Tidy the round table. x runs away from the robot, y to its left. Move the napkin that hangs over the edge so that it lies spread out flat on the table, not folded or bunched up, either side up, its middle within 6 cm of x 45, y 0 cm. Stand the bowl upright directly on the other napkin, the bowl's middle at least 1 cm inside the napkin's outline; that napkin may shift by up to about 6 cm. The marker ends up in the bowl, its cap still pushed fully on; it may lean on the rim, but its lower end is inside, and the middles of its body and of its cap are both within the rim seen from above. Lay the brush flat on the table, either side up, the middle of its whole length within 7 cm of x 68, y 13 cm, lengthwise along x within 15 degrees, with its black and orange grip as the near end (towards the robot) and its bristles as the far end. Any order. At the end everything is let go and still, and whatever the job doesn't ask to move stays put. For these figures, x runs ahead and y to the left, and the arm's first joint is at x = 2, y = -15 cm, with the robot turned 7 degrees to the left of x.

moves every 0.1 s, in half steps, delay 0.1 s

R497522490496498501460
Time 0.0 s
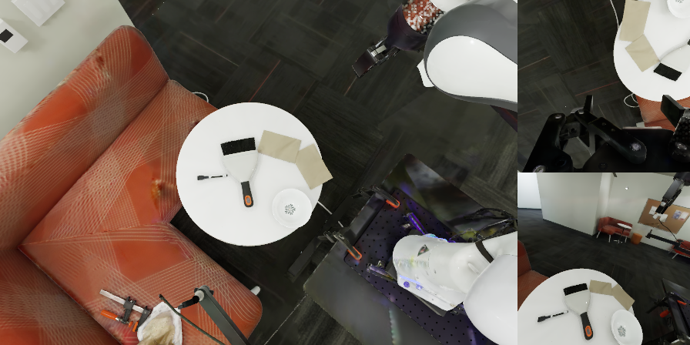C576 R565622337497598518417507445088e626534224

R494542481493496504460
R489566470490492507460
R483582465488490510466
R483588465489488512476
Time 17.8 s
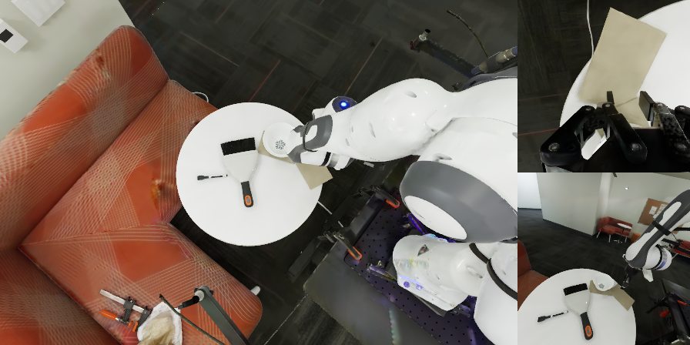C576 R553731319497600495434494425039e567568269

R511516488507504496500
R512518490507504496500
R512522490507504496500
R512522490505504496500
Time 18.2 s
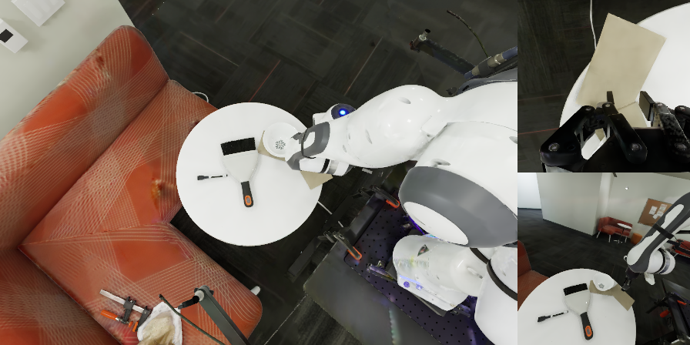C576 R554732316499600498434498425039e567568268

R509518495
R508514500
R508512504
R508510504
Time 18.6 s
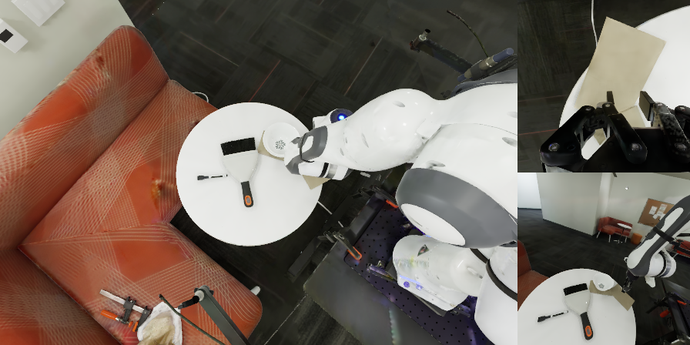C576 R554733315500600499434499425039e566569268

R506510505
R505510503
R503508503
R499506504
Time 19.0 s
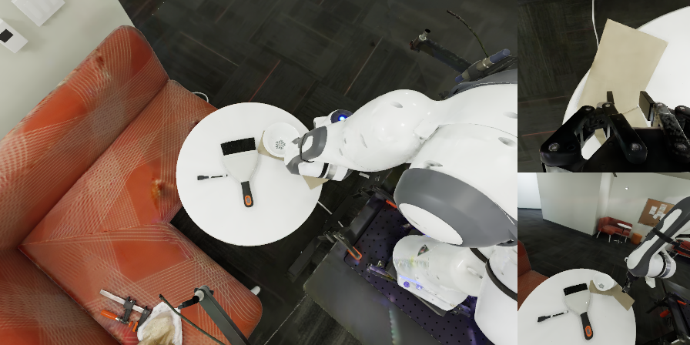C576 R555734315500600500432500427039e566570268

R497504505
R495502506
R495500504
R497500503
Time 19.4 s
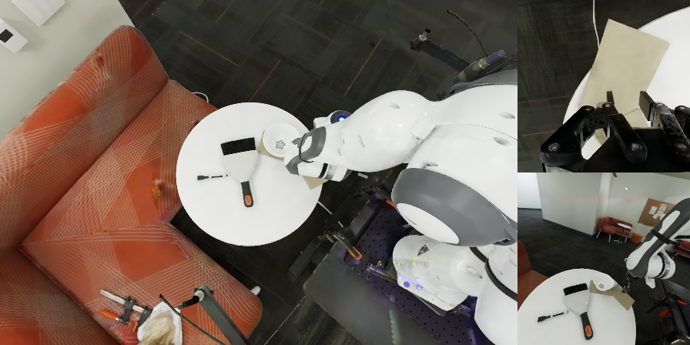C576 R555734315500600500432500426039e565570269

hold
hold
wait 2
R501518497
R501536497
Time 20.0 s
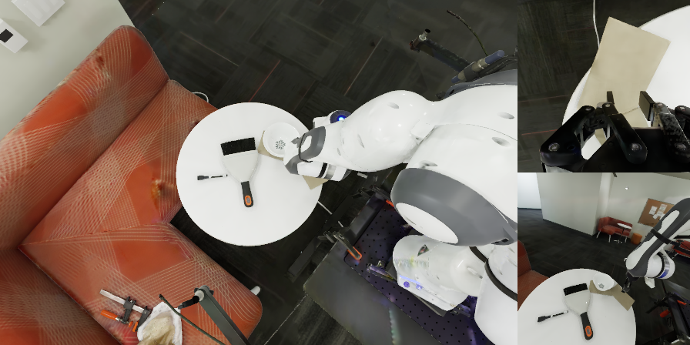C576 R555735315500600500433500426039e565572270

R502556499
R504564501
R503562503
R502550506
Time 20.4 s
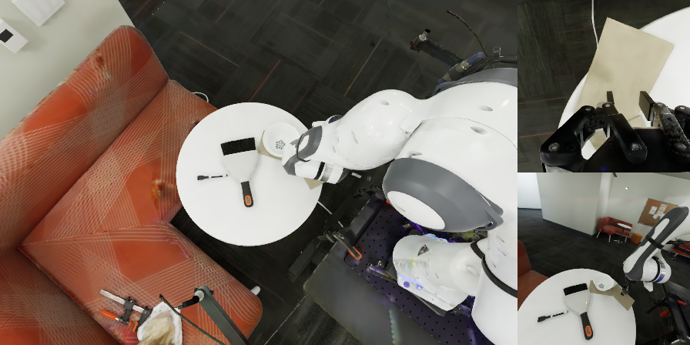C576 R555742314500600499433499426039e565576274

R500540506
R497530505
R495524506
R497518505
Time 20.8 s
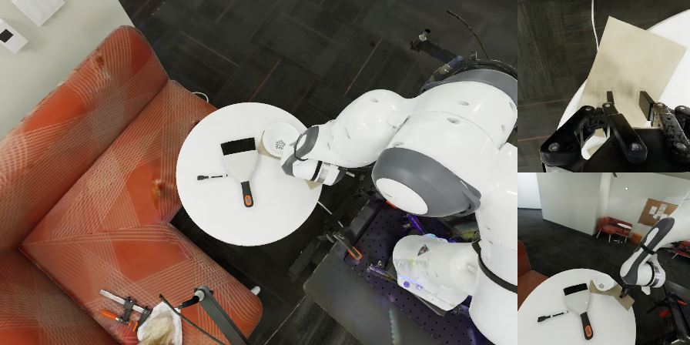C576 R556747314500600499433499426039e565581277

R497516505
R497516505
R499516504
R499518504
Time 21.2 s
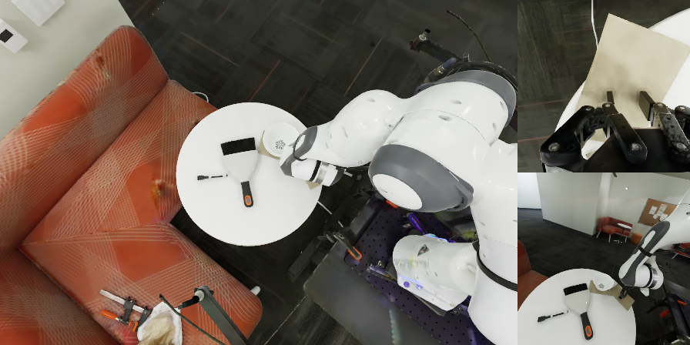C576 R555750314500600499433500426039e565583279

R499516504
R499516504
R499514504
R499514504
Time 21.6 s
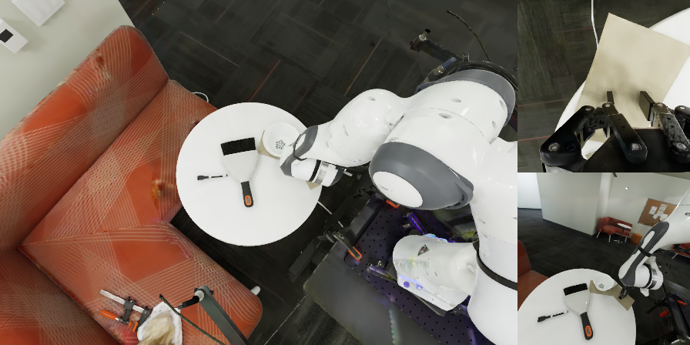C576 R555750314500600500433500426039e565584280

R499514504
R499514504
R499514504
R499514504
R499514504
R499514504
R499514504
R499514504
R499514504
R502512493
R504508480
R505506455
R506504431
R494506408
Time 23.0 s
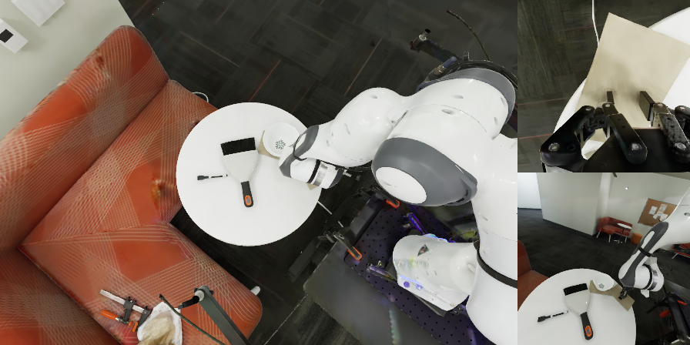C576 R555750312499600502432501427039e567584281

R485506396
R487506418
R474506424
R464506430
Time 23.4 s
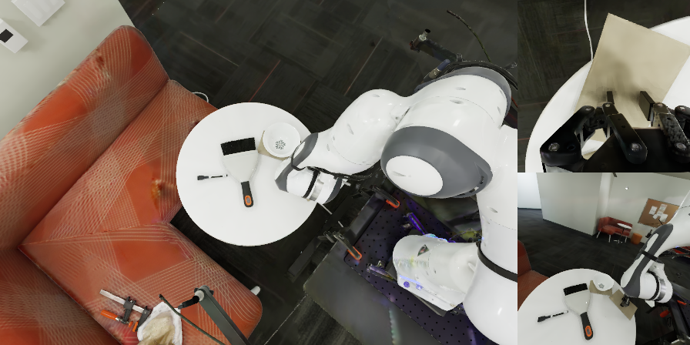C576 R551750300499600501433500426039e567584282

R470506444
R455506443
R442506442
R450506455
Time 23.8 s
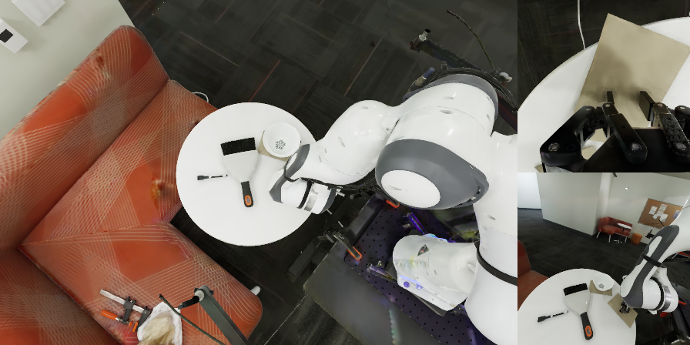C576 R545750293499600500434500425039e563585277

R438506456
R428506455
R441504464494504500500
R434504462494504500500
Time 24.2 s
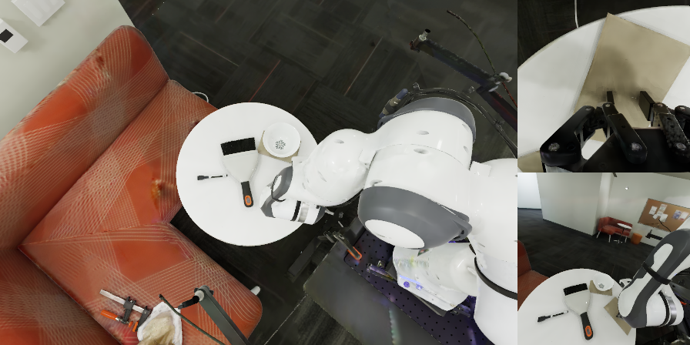C576 R536750288500600502434502425039e554584265

R436506463494504500500
R439506466494504500500
R456506474494504500500
R464506478496504499500
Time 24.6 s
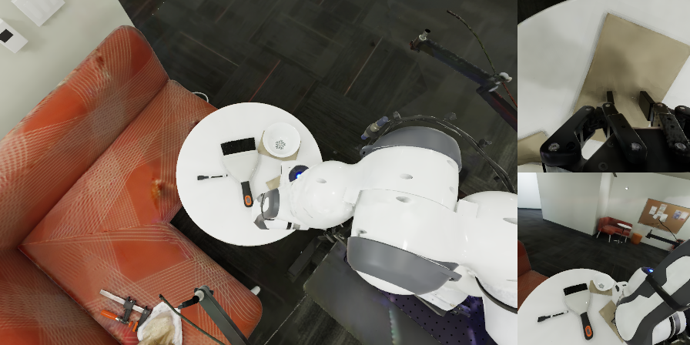C576 R527750283499600502434501425039e549584255

R471506486
R474506489
R476506491
R478506490
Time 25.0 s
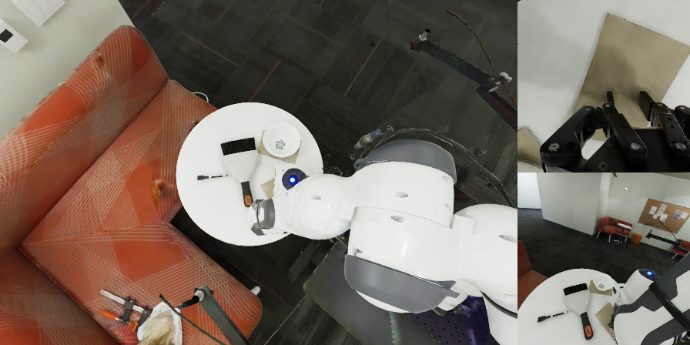C576 R523750282499600501433500425039e547585250

R485506492
R486506494
R486506494
R483506493
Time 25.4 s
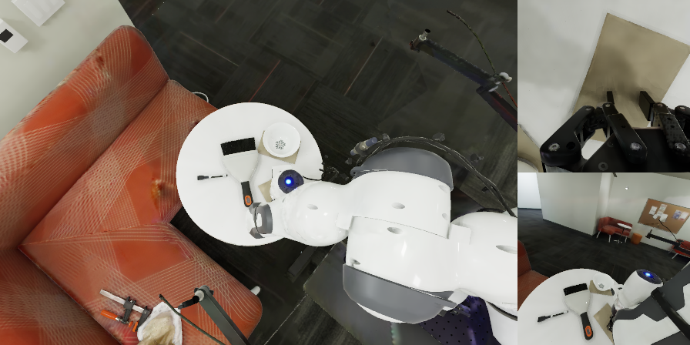C576 R521750281499600501433500425039e546585248

R487504491
R491506492
R496506495
R499506496
